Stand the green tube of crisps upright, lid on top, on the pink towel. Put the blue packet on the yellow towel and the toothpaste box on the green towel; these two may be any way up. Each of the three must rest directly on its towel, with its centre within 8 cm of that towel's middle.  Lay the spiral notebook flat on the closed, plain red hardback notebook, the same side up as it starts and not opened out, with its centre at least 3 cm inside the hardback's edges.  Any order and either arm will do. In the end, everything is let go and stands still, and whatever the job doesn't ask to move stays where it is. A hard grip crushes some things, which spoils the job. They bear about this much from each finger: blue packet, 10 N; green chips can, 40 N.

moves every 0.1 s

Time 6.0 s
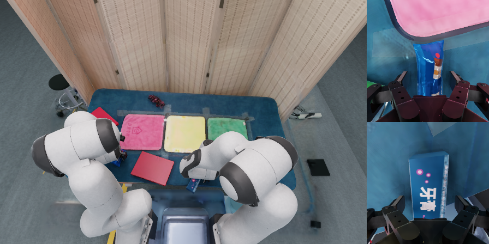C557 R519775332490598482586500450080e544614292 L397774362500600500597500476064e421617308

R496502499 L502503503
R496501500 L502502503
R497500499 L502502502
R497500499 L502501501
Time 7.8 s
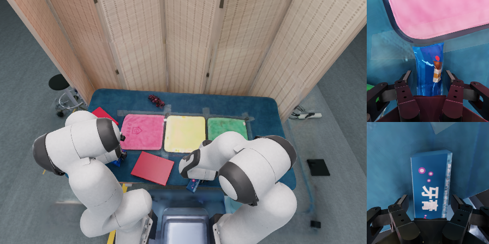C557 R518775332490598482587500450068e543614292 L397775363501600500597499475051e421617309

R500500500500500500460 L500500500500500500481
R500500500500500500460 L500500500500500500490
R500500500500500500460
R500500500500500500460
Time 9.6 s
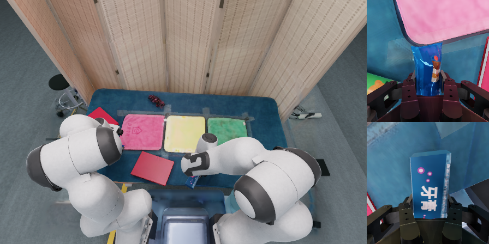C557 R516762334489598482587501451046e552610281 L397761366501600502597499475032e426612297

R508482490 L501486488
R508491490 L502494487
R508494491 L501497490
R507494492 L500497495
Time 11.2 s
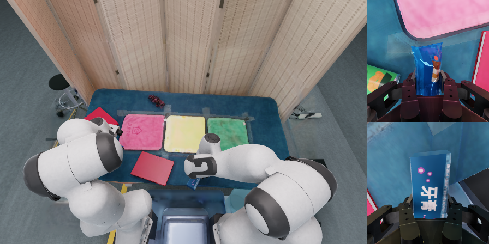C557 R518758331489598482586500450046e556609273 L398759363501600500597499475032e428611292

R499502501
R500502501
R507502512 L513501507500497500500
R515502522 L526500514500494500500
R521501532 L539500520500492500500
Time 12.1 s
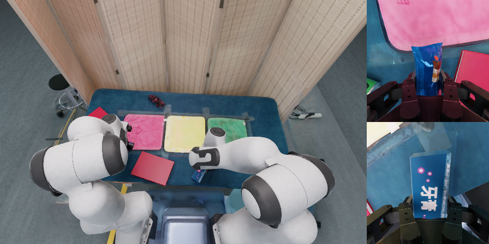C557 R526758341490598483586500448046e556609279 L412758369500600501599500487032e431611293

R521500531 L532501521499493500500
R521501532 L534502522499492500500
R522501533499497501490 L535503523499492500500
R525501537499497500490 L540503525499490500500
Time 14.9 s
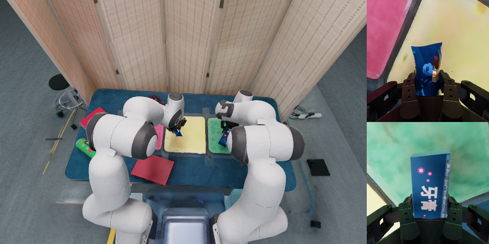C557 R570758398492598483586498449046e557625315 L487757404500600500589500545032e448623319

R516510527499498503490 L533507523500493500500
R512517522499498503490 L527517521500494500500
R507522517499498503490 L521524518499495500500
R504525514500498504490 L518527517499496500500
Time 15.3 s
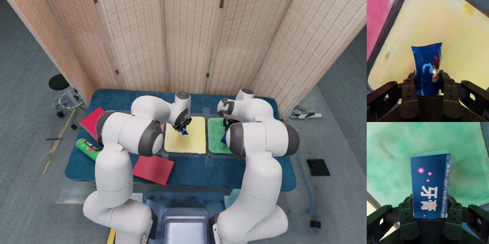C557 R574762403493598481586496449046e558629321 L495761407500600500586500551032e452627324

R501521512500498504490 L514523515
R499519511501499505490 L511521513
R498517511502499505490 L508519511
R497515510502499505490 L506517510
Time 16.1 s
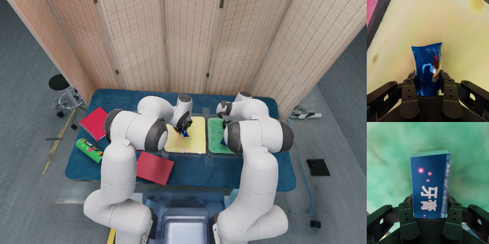C557 R575770404493598479586495450046e558634326 L496770408499600498585502552032e455633330

R497513509503500505490 L507513509
R497510509503500505490 L507510509
R497508509503499505490 L507507510
R497505509503499505490 L507505510
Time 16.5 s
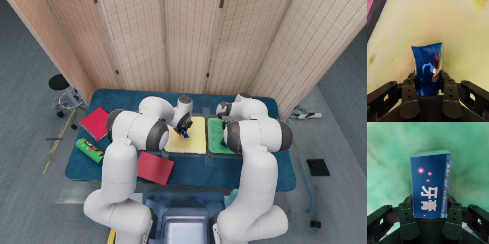C557 R575772404493598479586495450046e558635327 L496772408498600498585502552032e456634330

R496504509503500505490 L506503510
R496503509503500505490 L506503509
R496503509503500505490 L506503509
R498503507502500504490 L505503507
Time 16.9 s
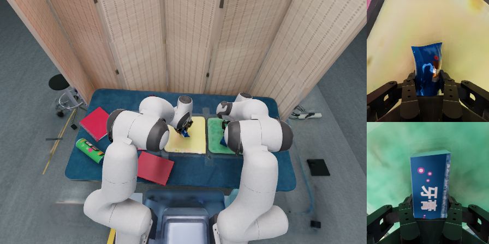C557 R574772405491598481587498450046e559635327 L497772410499600500585501552032e456635331

R500503505 L504503505
R500502503 L502502503
R499501501
hold
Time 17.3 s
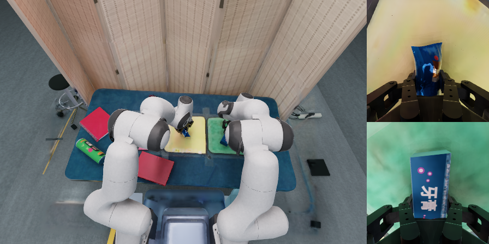C557 R575773406489598482587500450046e560636328 L498773411500600500585500552032e456636332

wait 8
R500502499 L500501499
R500504499 L500504499
R500504499 L500504499
R500504499 L500504499
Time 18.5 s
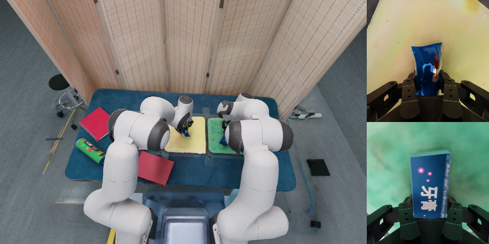C557 R574773406489598482587500450046e560636328 L498773411500600500585500552032e456636332

R500504499500500499534 L500503499500500500531
R500503499500500499534 L500503499500500499531
R500503499500500499534 L500503499500500499528
R500502499500500499527 L500502499500500500519
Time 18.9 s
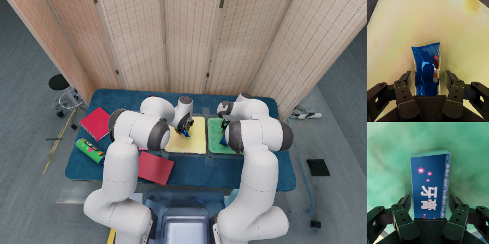C557 R575773406489598482587500450061e560637328 L498774411500600500585500552053e456636332

R500502499500500499519 L499501499499500500511
R500502499500500500510
R500501498
hold
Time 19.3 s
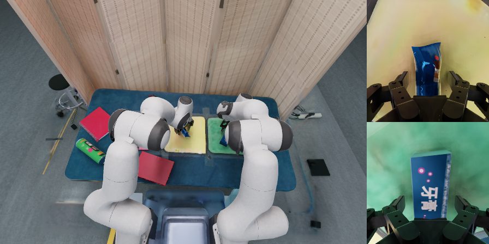C557 R574774406489598482587500450080e559637328 L498774411500600500585500552064e456636332

hold
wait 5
R500477500 L500476500
R500455500 L500453499
R500435497 L494434498499499499521
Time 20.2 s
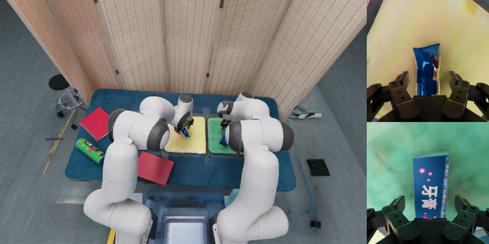C557 R575770407489598483587501450080e560635326 L498770412499600500585501553065e456634330

R500421492500500499500 L488423495499499498521
R502425482501500497500 L474439489497499496518
R503436472502500496500 L462462483496498495510
R503447463503499495500 L453483478495498495500
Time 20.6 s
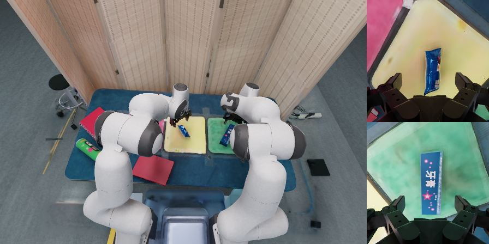C557 R575750407490599487586503450080e560625316 L491752413502600499584499555085e451626322

R502466466501499496500 L464496479496498496500
R503468465502500495500 L466499479495498496500
R504468466504500495500 L467498480496498495500
R506464465506500494500 L463496481495498494500
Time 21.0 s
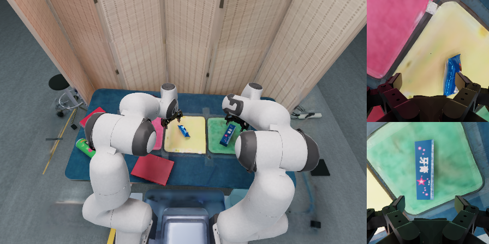C557 R575741399492599490587502450080e561618304 L478753410505600494582499558085e446623320

R505470471505500495500 L471494483497499496500
R505467470506500495500 L467493483497499496500
R505465469507500494500 L466493482496498495500
R505462466508500494500 L461493481495498495500
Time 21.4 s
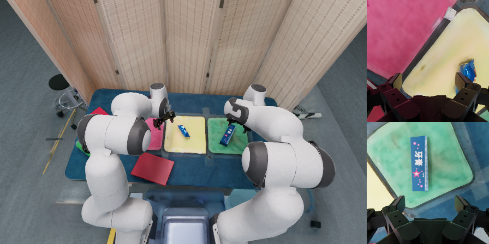C557 R576733392496600496587501450080e562612292 L468753407509599491580498560085e442622319

R504469472506500495500 L468494484497499496500
R504467470506500495500 L466494484497498496500
R505465470507500494500 L466495483496498495500
R506462467508500494500 L461495482496498495500
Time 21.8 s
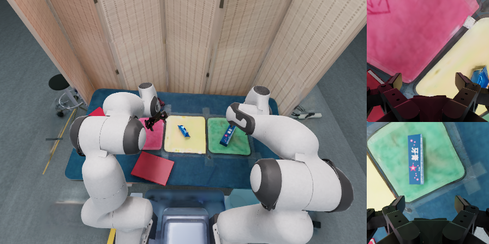C557 R576724385499600501587501450080e564609278 L456752405513598487578498562085e438621318

R505469473507500495500 L470495485497498496500
R504478480505500496500 L468495485497498496500
R504488488503500497500 L467494484496498495500
R505494493501500497500 L462494483496498494500
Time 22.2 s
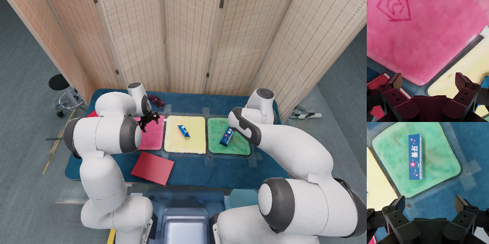C557 R576718380500600506587503451080e566608267 L445752403517597484577498564085e435620317

R506497497500501496500 L470495486497498495500
R507497498500501496500 L468495487497498495500
R506497499501500497500 L467495487497498495500
R504497499 L463494486496497494500
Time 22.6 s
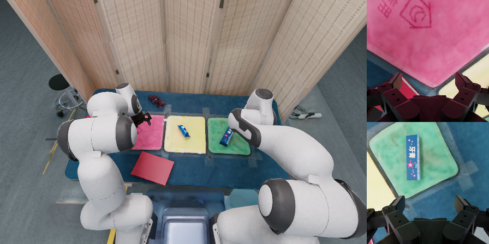C557 R577718379503600506587501450080e566608267 L433752400521596481575497567085e431620317

R503497499 L472494490497498495500
R502498499 L469494491497498495500
L468495492497498495500
L463496492496497494500
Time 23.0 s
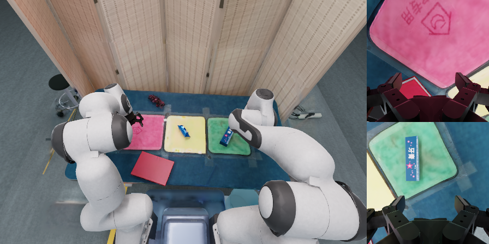C557 R578718379503600506587500450080e565608266 L422751397524595478572497569085e428620317

L472497495497498495500
L469499495497498495500
L467501496496498494500
L462502495496497494500
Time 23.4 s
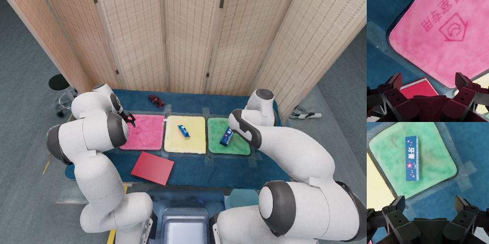C557 R578718379503600506587500450080e565608266 L413750394528593476571497571085e425621317

L470502498497498495500
L468502497497498494500
L467502497496498494500
L461502496495497493500
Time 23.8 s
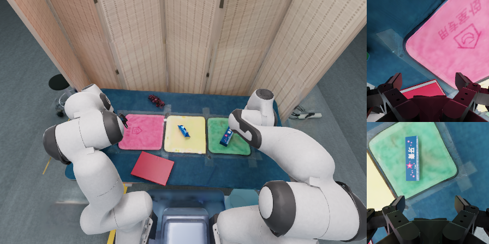C557 R578718379503600506587500450080e565608266 L402750392532591474568497573085e421623319

L470502499497498495500
L467503499497498495500
L466502498496498494500
L461501497496497494500
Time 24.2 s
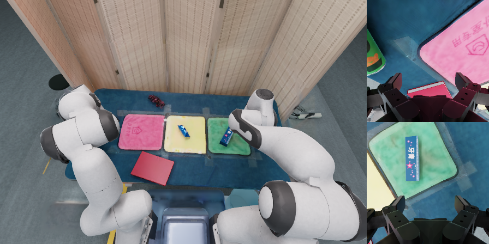C557 R578718379503600506587500450080e565608266 L391750390536589471566498575085e416626321

L468502499497498495500
L466503499497498495500
L464502498496498494500
L459502498496497494500
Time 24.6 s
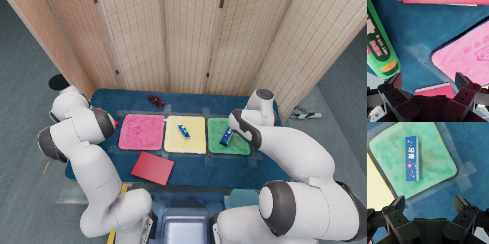C557 R578718379503600506587500450080e565608266 L380749388540586469564498577085e411629324

L467502500497498495500
L465503499497498495500
L463503499496498494500
L458502498496497494500
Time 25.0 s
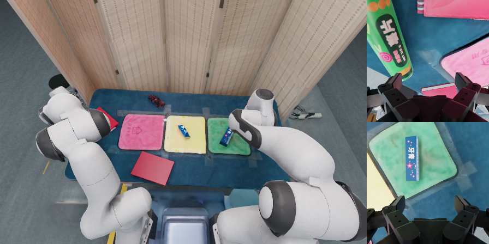C557 R578718379503600506587500450080e565608266 L369749386544584467561499579085e405634326

L466503500497498495500
L463503500497498495500
L462503500496498494500
L459502500496498494500
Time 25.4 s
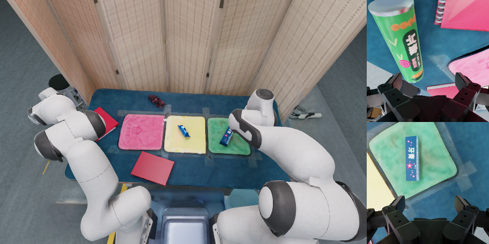C557 R578718379503600506587500450080e565608266 L357749383549580465559499581085e398642329

L465503501497498495500
L467504501498498496500
L472503502498499496500
L475502503498499497500
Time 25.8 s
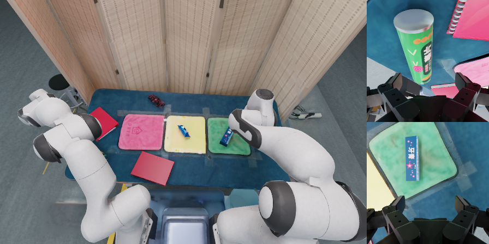C557 R578718379503600506587500450080e565608266 L347749382552577464557500582085e392649331

L478502504499499497500
L481502504
L484502503499499497500
L486501503
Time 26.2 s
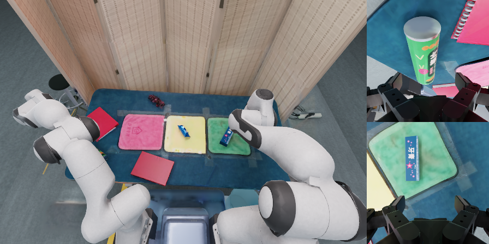C557 R578718379503600506587500450080e565608266 L343749381554576463556501583085e388655331

L487501503
L487501503
L487501503500499498500
L490501503
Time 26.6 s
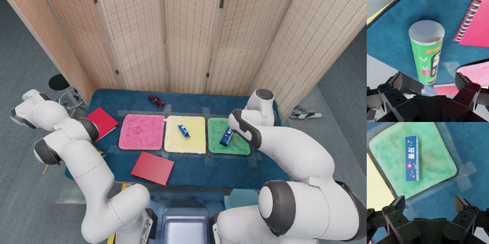C557 R578718379503600506587500450080e565608266 L340749381555575463555501583085e386659332

L493501503
L495502503
L497501503
L498500503
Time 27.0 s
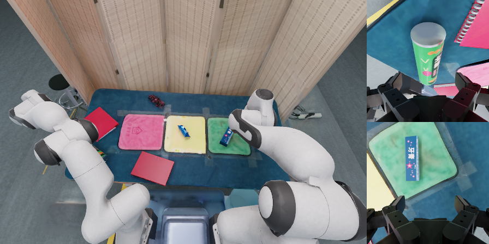C557 R578718379503600506587500450080e565608266 L339749381555574463555501584085e385660332

L498500503
L498500502
L498501501
hold
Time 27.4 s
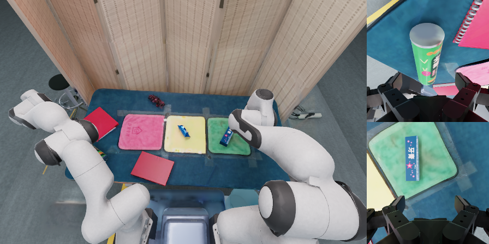C557 R578718379503600506587500450080e565608266 L338749382556574463555500584085e384662332

hold
hold
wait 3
L506513496
L511526492500501500500
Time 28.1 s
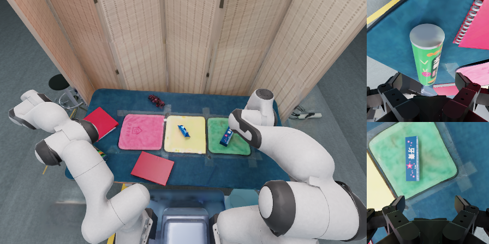C557 R578718379503600507587500450080e565608266 L338750382556574463555500584085e384662332

L514533490
L516539489
L517537490
L516532491
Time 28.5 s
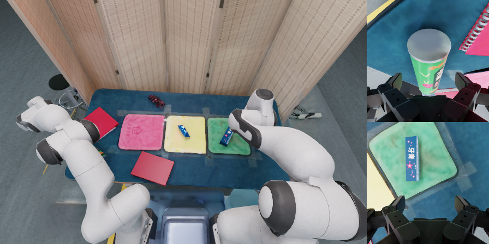C557 R578718379503600507587500451080e565608266 L342761379557573462555500583085e385662333

L513522493
L511518494
L510515495
L509514495
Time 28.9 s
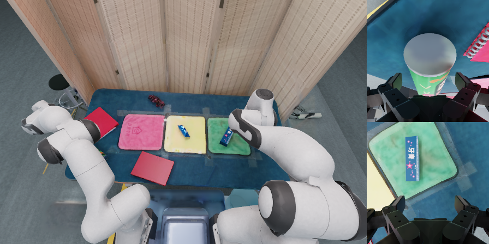C557 R578718379503600506587500451080e565608266 L344766377557573462555500583085e386662333

L509512496
L509511496
L509510497
L509510497
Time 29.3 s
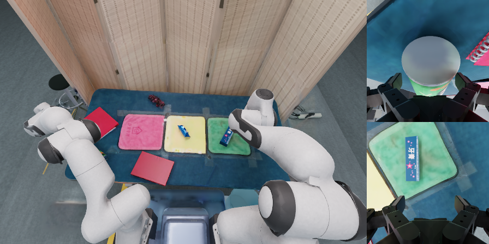C557 R578718379503600506587500451080e565608266 L345769376557573462555500583085e386662334

L509510497
L508508497
L507506498
L506504498
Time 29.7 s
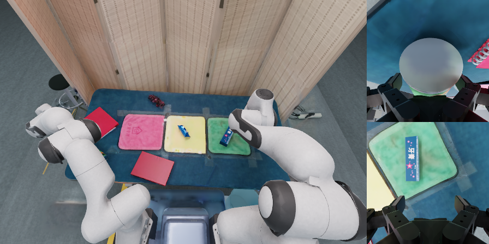C557 R578718379503600506587500451080e565608266 L346771376557573462555500583085e386662334

L505502499
L505502499
L505502499
L506500498
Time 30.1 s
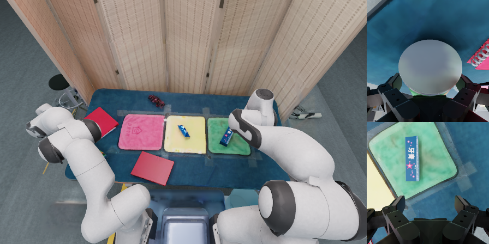C557 R578718379503600506587500451080e565608266 L346771376556574463555500583085e387662334

L505500497
L504500496
L503500496
L501500497
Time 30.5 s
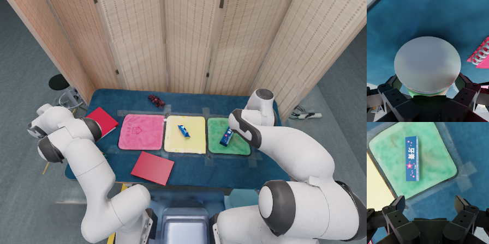C557 R578718379503600506587500451080e565608266 L347772376556574463556500583085e388660334

hold
hold
hold
hold
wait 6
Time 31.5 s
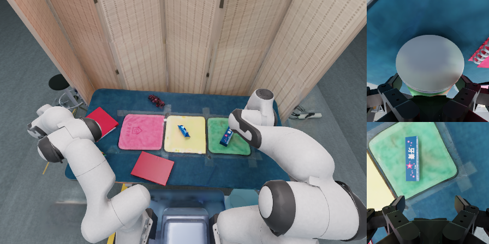C557 R578718379503600506587500451080e565608266 L347772375556574463555500583085e388660334

L499500501500501500476
L499500501500501500476
L499500501500501500479
L499500500500500500489
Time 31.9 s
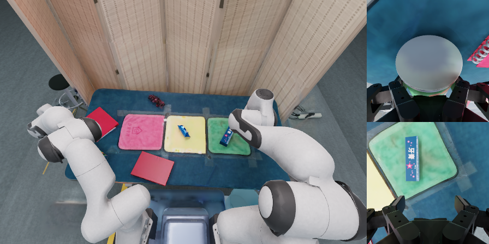C557 R578718379503600506587500451080e565608266 L347771376556574463556500583062e388659334

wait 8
L500490500
L500478500500501500500
L500459500506506501500
L500441499512510502500
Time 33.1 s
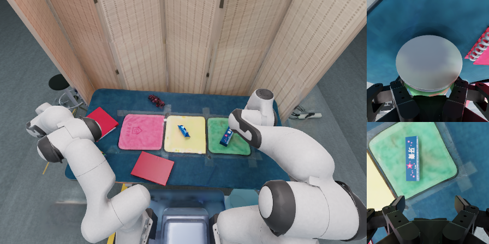C557 R578718379503600506587500450080e565608266 L346768377555576464558497582061e389657333

L502427497517514502500
L504422494519516503500
L508442492514512503500
L510465490508507502500
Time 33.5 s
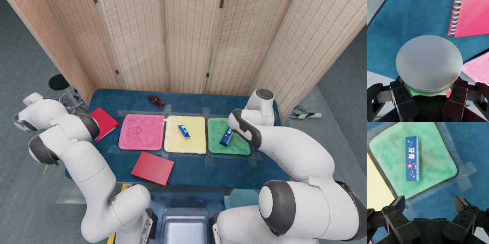C557 R578718379503600506587500450080e565608266 L344749378549582471567485573061e393644327

L511486490503504501500
L510499491
L508503492
L506500494
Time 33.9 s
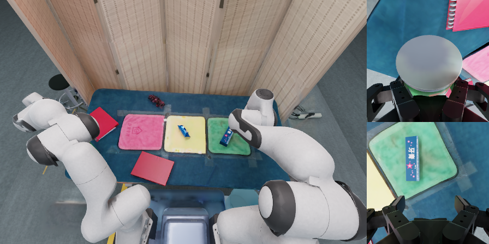C557 R578718379503600506587500450080e565608266 L346748377549582472568484571061e395640325

L505496496
L503493498
L501493498
L500496499
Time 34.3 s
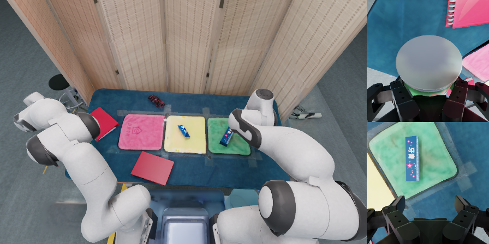C557 R578718379503600506587500450080e565608266 L347747376548583471570485570061e396639324

hold
L499502500
L499503500
L499503500
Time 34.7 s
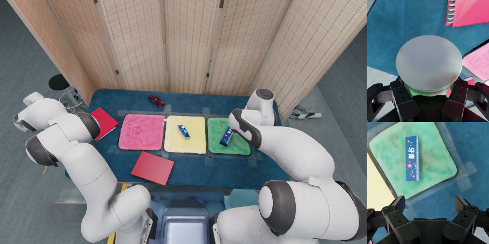C557 R578718379503600506587500450080e565608266 L347746375548583471570485570061e396638324

L498502501
L498502501
L498501501
L498501501
L498501501
L498501501
L510494508507504501500
L521487514513509502500
L534480519518513502500
